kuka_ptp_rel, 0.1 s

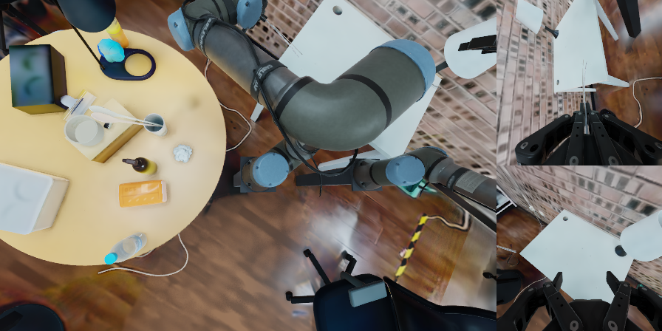R joints -73 -53 -112 -78 83 15, 371 -335 423, 48 0 -88, 0 -100 0, 88. L joints -52 -94 -108 -79 45 180, 555 300 249, 31 -65 -69, -55 48 -69, 6. Camera -64 464 880, 12 -16 -98, -1 -99 16

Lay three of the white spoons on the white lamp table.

L: PTP_REL {A1 -2.92, A2 -1.75, A3 -0.15, A4 3.28, A5 -0.65, A6 -5.53}
L: GRIP(0.3)
